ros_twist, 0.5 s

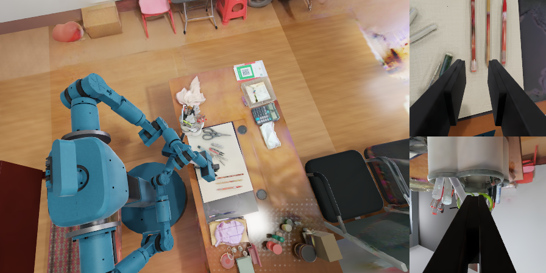R 368 231 128, 46 80 -38, -87 50 0, 0. L 492 -20 109, 34 -26 -90, -9 -97 24, 20. Camera 391 -194 1362, 8 30 -95, 97 -24 0

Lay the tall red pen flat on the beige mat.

finished: true
